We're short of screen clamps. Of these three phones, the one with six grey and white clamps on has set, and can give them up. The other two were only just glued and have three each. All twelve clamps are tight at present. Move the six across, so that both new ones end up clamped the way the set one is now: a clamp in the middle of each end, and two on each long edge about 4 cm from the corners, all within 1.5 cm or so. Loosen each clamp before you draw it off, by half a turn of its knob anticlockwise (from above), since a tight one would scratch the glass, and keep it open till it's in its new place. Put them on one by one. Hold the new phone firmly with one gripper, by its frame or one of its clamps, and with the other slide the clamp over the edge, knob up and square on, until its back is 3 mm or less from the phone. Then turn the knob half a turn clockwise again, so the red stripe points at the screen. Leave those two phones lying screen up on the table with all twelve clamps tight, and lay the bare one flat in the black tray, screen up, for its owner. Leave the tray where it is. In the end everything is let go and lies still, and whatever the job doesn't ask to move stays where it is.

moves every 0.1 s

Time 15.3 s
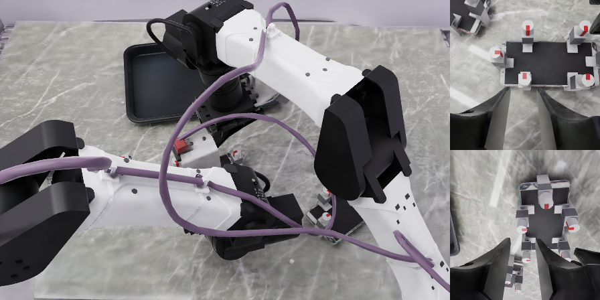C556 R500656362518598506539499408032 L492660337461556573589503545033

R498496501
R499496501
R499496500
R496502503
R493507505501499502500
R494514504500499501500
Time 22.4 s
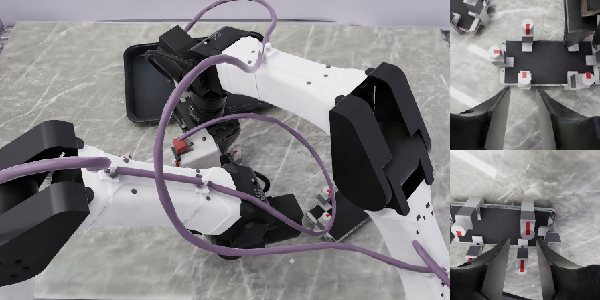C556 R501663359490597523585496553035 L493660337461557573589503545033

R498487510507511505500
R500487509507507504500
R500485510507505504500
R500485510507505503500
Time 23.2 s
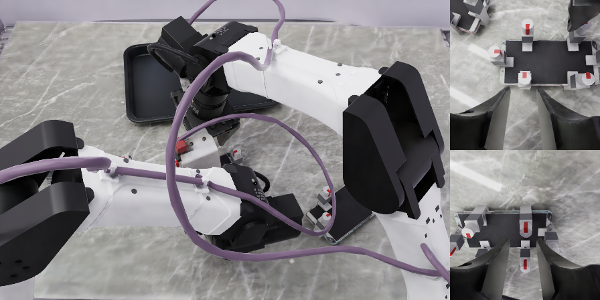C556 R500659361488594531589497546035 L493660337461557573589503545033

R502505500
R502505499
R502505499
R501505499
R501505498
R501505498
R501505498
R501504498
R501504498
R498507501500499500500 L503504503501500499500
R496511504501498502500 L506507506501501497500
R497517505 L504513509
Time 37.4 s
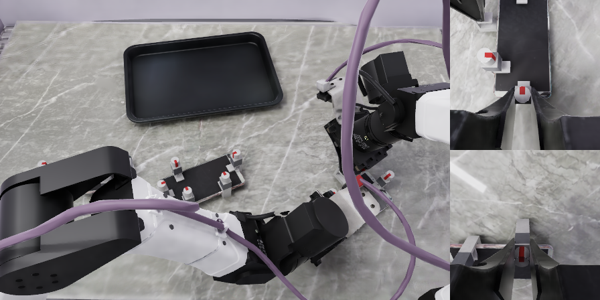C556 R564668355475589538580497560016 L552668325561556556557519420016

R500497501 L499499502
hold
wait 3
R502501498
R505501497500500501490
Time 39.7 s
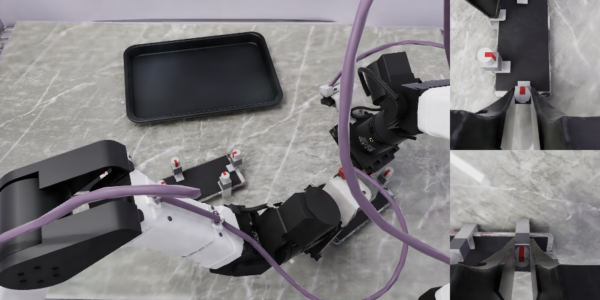C556 R568669352479592532580497560016 L553667327565555552559507419016

R501505494494502496490 L494506497495502498490
R502504494494502496490 L494506497496502499490
R502504495495502497490 L494506496496502499490
R501504496496502497490 L494506496496502499490
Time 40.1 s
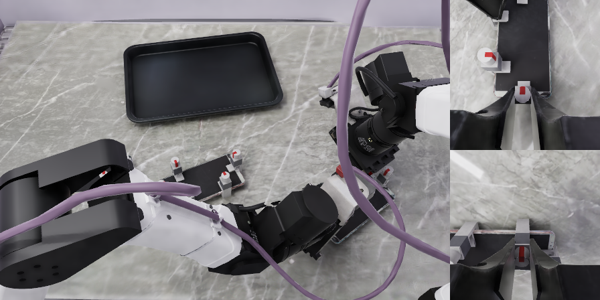C556 R568669351481593530580497560016 L553667327566555551559505419016

R501504497497502497490 L494505496497501500490
R500503497497501498490 L495505496497501501490
R500502498 L495506496
R500501498 L496505496
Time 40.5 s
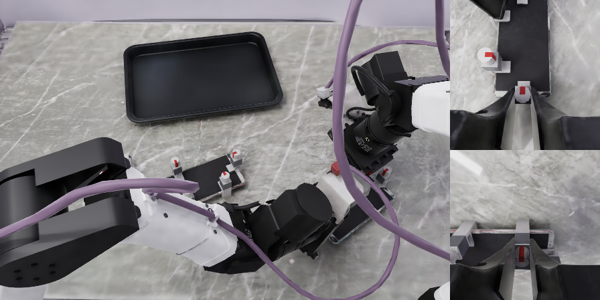C556 R568669351483594529581497559016 L552667327567554550559502419016

R500501498 L497505497
R500501498 L498505497
R500501498 L498505497
R500501498 L498505497
R500501498 L498505498
L498505498
L498505498
L498504498
L498504499
L498504500
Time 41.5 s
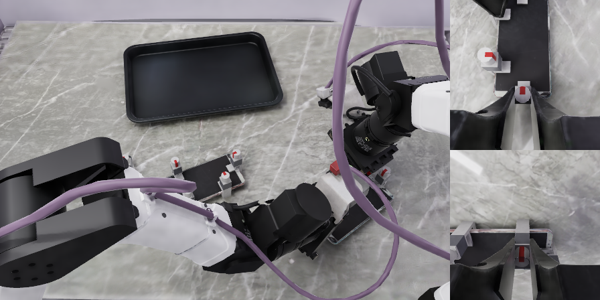C556 R568669351483594528581497559016 L552667327567555550559502419016

L498504500
L498504499
L498504499
L499504499
L499503500
L499503500
L499503500
L499503500
L499502500
L499502500
L499502500
L500502499
L499502500
L499502500
L499502500
R502496496507500505490 L501500497508500507490
R504492494514499510490 L503497495515500513490
R504492493513499510490 L502497498514500512490
R501493497509499508490 L501498499512500509490
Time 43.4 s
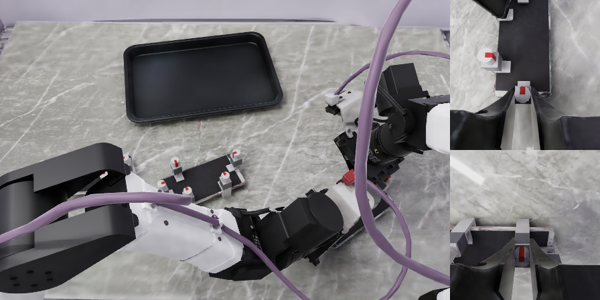C556 R568669347478591535580497559016 L552667324563557553557512419016

R501496503505499504490 L500499504508499504490
R502497505505500503490 L501499506506498502490
R504497504505500502490 L501498508505498502490
R506498502504501502490 L500498508505498502490
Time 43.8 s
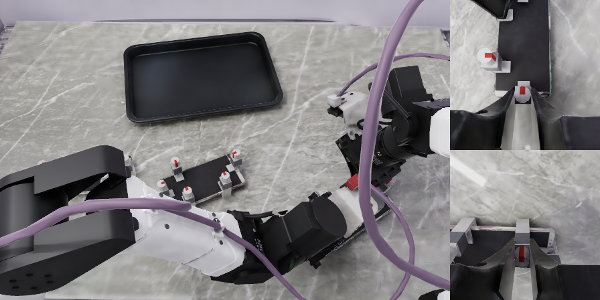C556 R569669347477591535580498560016 L552667324562557553556514419016

R506500501502501500490 L504498505503499499490
R506502501500502499490 L508496500500501495490
R507504498497502496490 L506498502495501492490
R508505496493503494490 L504501504492501490490
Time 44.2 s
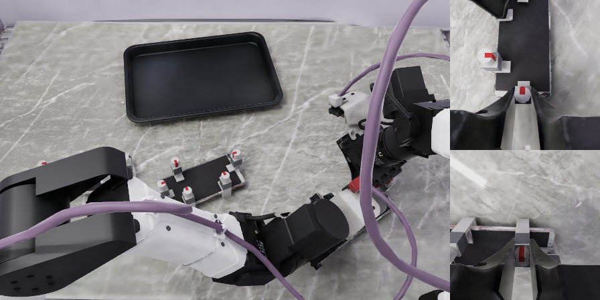C556 R569669347476590535580498560016 L552668324562557554556516419016

R503504504492502492490 L500503507490500489490
R498503513492501492490 L497505510490499490490
R497502511494500494490 L496505508491499492490
R498501508498501497490 L496505506494499495490
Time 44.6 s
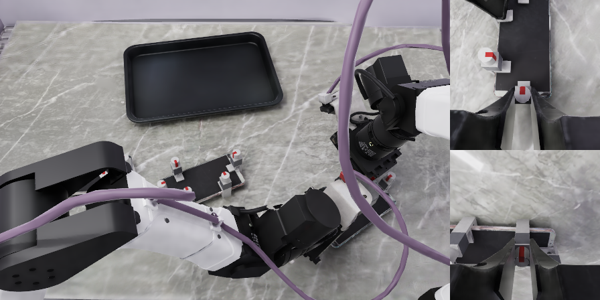C556 R569669348483595526579498561016 L552667325565556551557507418016

R499500506 L496505504495499496490
R499500506 L496505503496499497490
R499500506 L496505503496499497490
R499500506 L496505503496499497490
R499500506 L496505503496499497490
R499500506 L496505503496499497490
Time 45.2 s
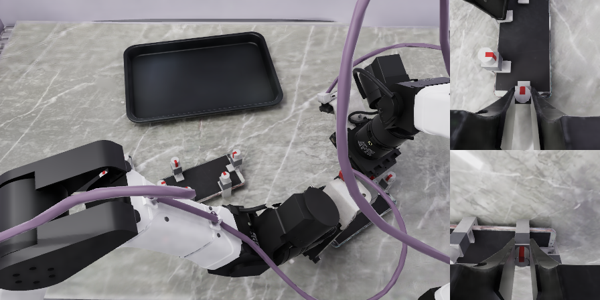C556 R569669348483595526580498560016 L552668325566556550557507418016

R499500506 L496505503496499497490
R499500506 L496505503496499497490
R499500506 L496505503496499497490
R499500506 L496505503496499497490
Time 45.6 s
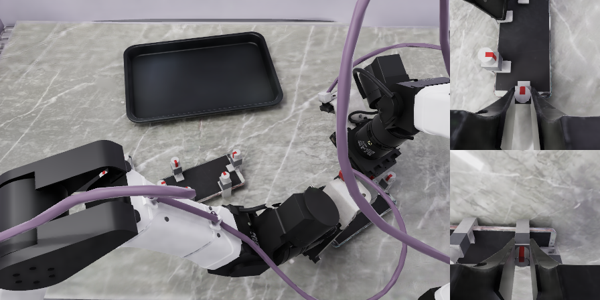C556 R569669348484595526581498559016 L552668325566556550557507418016

R499500506 L496505503496499497490
R500500503501500500521 L498503502498499498490
R500501501500500500521 L499501500499500500490
R500501499499500500520
R501499494
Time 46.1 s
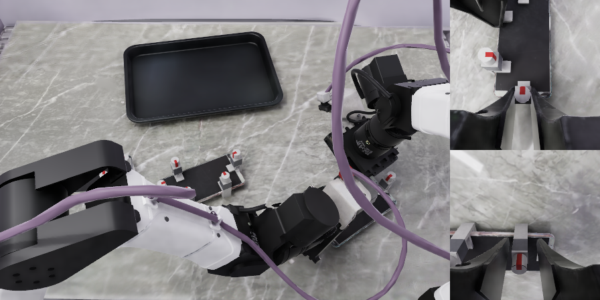C556 R568671350483595527581497559036 L552668325566556550557507418016

R503495487495499499500
R505494480493499498500
R508481478493495497500
R510469476493491497500
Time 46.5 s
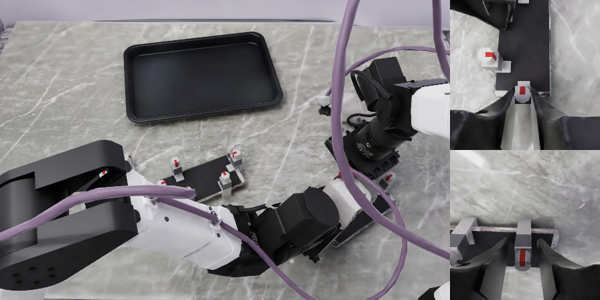C556 R569671347484596522580499560036 L552668325566556550557507418016

R510456483497477495500
R508445492501464494500
R502450499502451494500
R497461500500442493500
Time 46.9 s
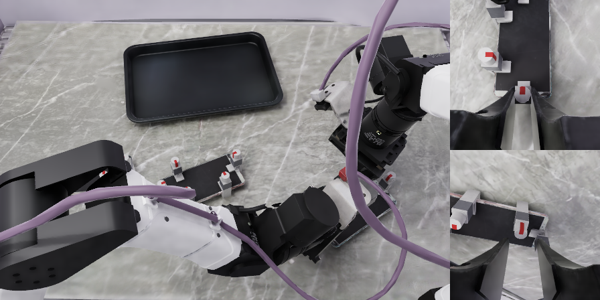C556 R570659349483597519559494581036 L552668325566556550557507418016

R494477496497446494500
R493488495494453495500
R497495491493468497500
R499495490494479499500
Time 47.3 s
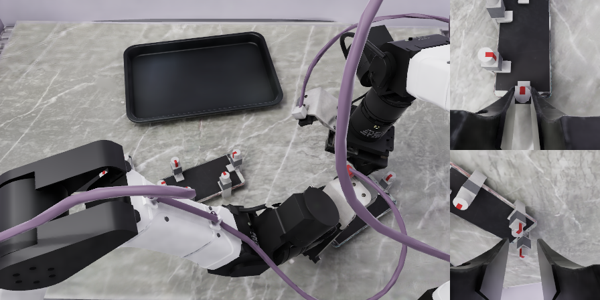C556 R568658351483598510522494597036 L552668325566556550557507418016

R500492490496488500500
R500490491497492501500
R499490492497495501500
R499490492497496501500
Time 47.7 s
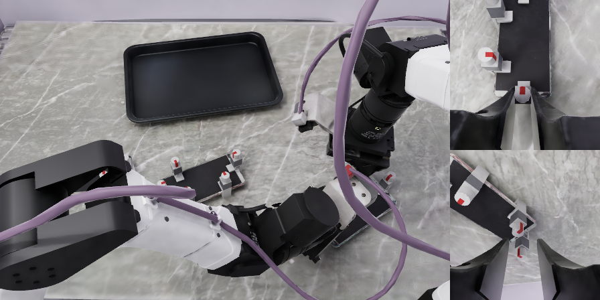C556 R568658351483598508516494599036 L552668325566556550557507418016

R499490492497497501500
R499491492497498501500
R500494493498499501500
R500496494
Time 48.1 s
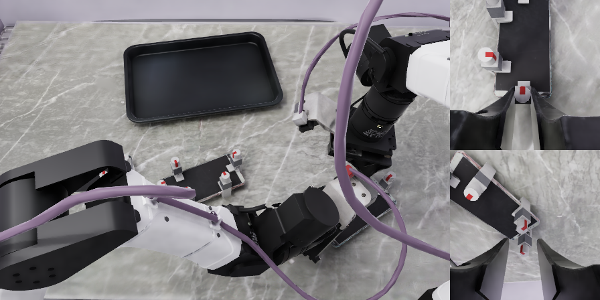C556 R568656349482598505514497599036 L552668325566556550557507418016

R500497497
R500497499
R500497501
R500497501
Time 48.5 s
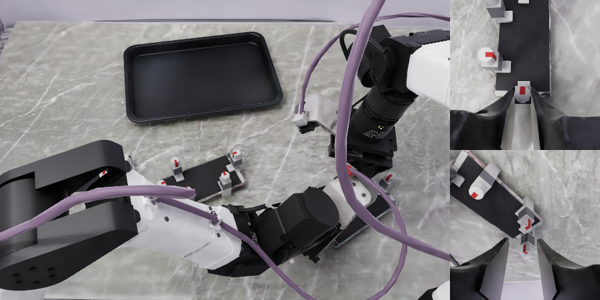C556 R568656349482598504514498599036 L552668325566556550557507418016

R500498501
hold
hold
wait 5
R499506506502500501500
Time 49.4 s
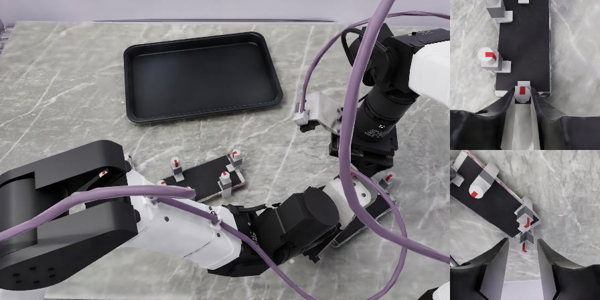C556 R568655349482598506514497599036 L552668325566556550557507418016

R498510510505499503500
R499517506504499503500
R501523500
R502519497500500501500
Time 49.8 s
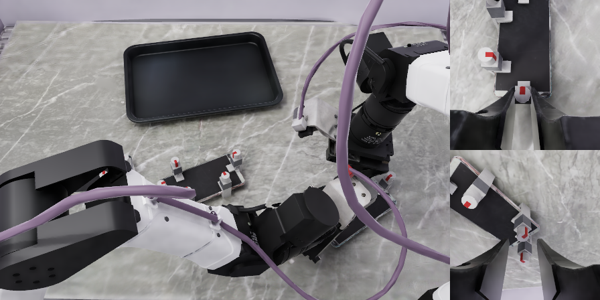C556 R567659350480598508513495599036 L552668325566556550557507418016

R502514498
R501507501
R501505500
R502503500
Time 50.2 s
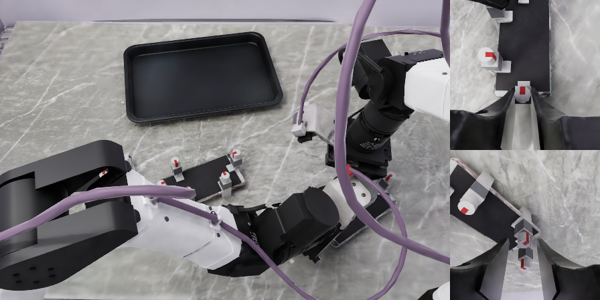C556 R567662349480598508513494599036 L552668325566556550557507418016

R502503499
R502503498
R502503498
R502502498
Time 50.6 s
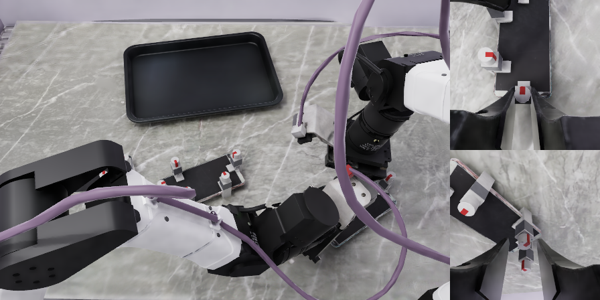C556 R567663349480598508513494599036 L552668325566556550557507418016

hold
hold
hold
hold
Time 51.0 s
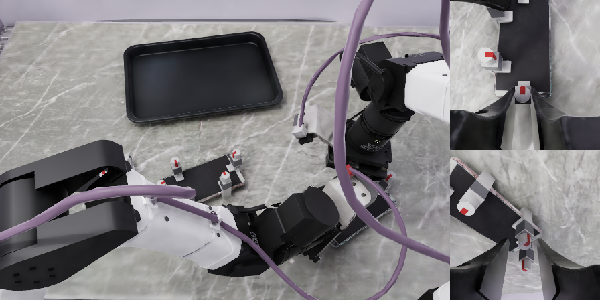C556 R568663349480598508513495599036 L552668325566556550557507418016

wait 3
R501499496498500500500
R502498493496501499500
R501491496498507500500
R499484501499513501500
R497479509503528504500
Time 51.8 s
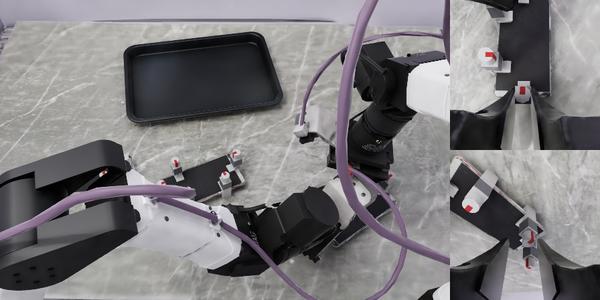C556 R568662348480598508518496598036 L552668325566556550557507418016

R495476517507540507500
R498484514507549510500
R500493510507554511500
R503502504504549511500
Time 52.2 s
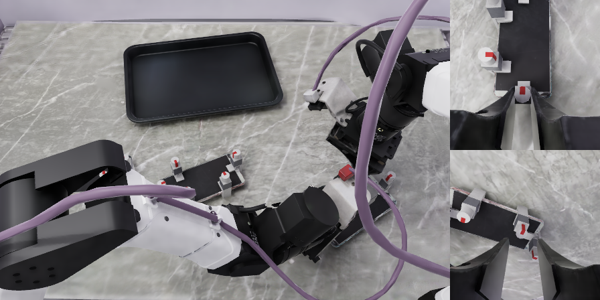C556 R568658349478595523556493583036 L552668325566556550557507418016

R505508497501541509500
R504506501501529506500
R502503504501519504500
R501500506502512502500
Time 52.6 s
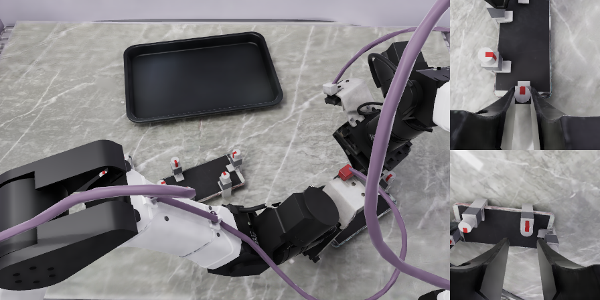C556 R569660346479594528576497565036 L552668325566556550557507418016

R500500506502508501500
R501500505502505500500
R501500505502504499500
R501500505502504499500
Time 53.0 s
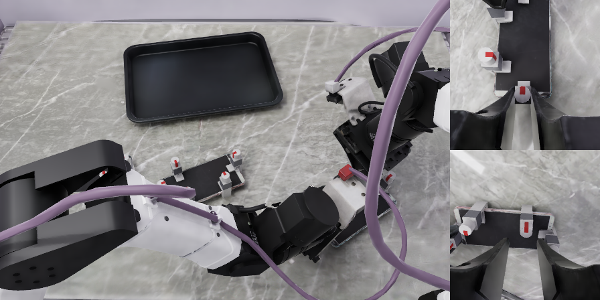C556 R569660346479594529577498563036 L552668325566556550557506418016

R501500505501503499500
R501500504501503499500
R501500503
R501500503
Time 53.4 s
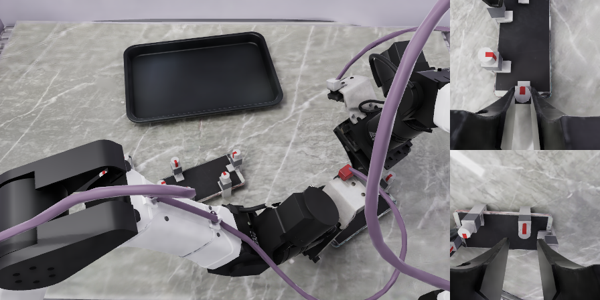C556 R569660347480593530579497561036 L552668326566556550557506418016

hold
hold
hold
hold
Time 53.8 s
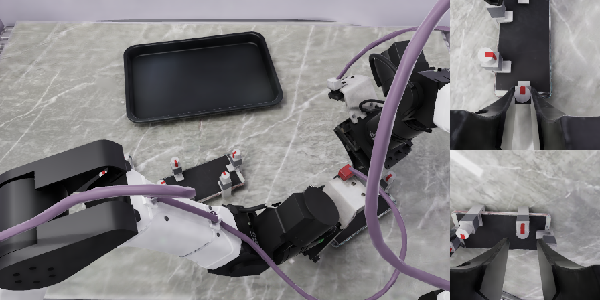C556 R569660348481593531580496560036 L552668326566556550557506418016

hold
R498503505501500501500
R497506509503500501500
R497512509
R497519506
R499525500497500500500
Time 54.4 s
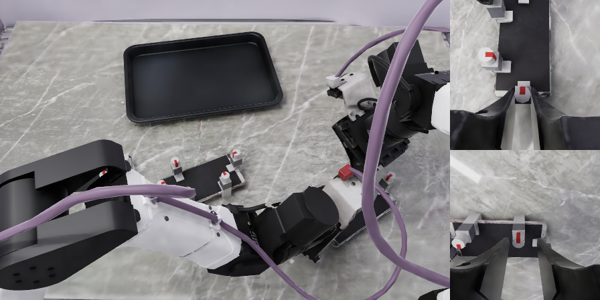C556 R569662350481592534580495560036 L552668326566556550557506418016

R499526496496500500500
R499521496496500500500
R499517495497500500500
R499511496
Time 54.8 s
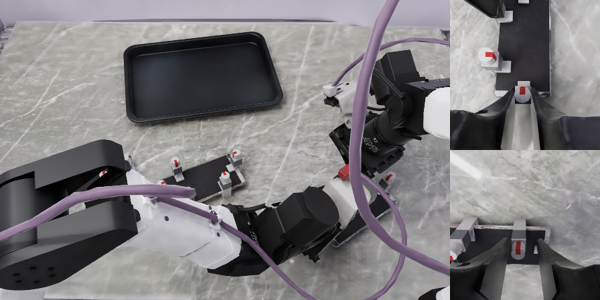C556 R569666350481593532580496560036 L552668326566556550557506418016

R499509496
R499508496
R499508495
R500508494497500500500
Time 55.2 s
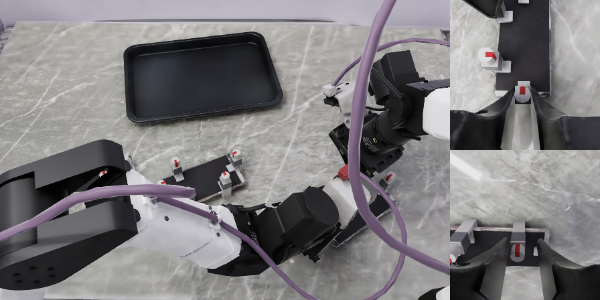C556 R569667350481593533580495560036 L552668326566556550557506418016

R500507494497500500500
R500507494
R499504497
R499502498
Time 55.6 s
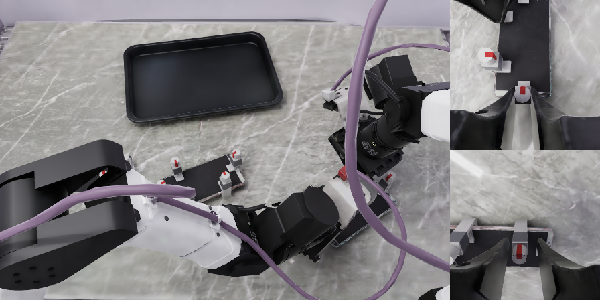C556 R569668349481593530580497559036 L552668326566556550557506418016

hold
hold
hold
R498500499500499500464
R498501499500499500464 L500500500
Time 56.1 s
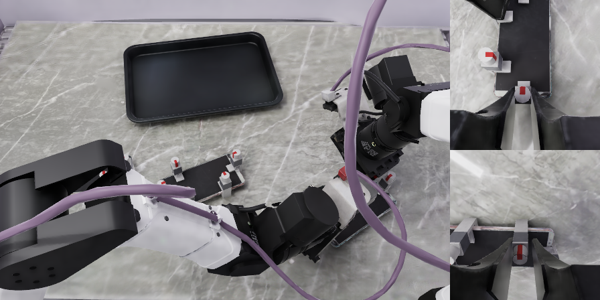C556 R569669349481593530580497560020 L552668326566556550557506418016

R499500499500500500477
R500500499500500500485
R500500499500500500485
R500500499500500500485
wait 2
R504496497507503505490 L502499497507500505490
R509492495514505511490 L503498495515500511490
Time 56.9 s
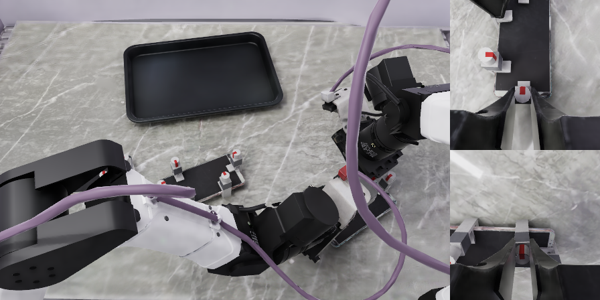C556 R569668348480592533580496559016 L553668326566556550557507418016

R508493495513505510490 L503498495514499510490
R505494497507503508490 L501498499513498509490
R504497498501501503490 L499499500508499505490
R504500497 L500499499505499503490
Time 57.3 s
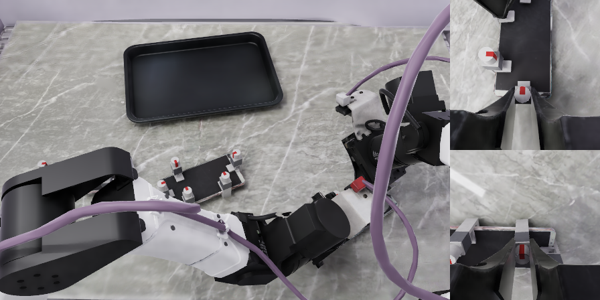C556 R570668347475587542582496557016 L553668324562556555556518419016

R506500496499501501490 L501498499504500502490
R508500495499502500490 L501499499504499502490
R508502494497502498490 L504498497501500500490
R508504493495502497490 L507497495499501497490
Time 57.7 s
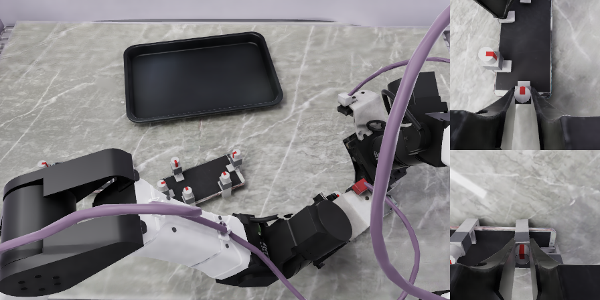C556 R570668347474587543582497557016 L553668324561555556556520420016

R509506491492503495490 L505499498494501494490
R510507489488503493490 L502501501490501492490
R505507497487502492490 L498504503489500492490
R500506505486501491490 L496506504488501492490
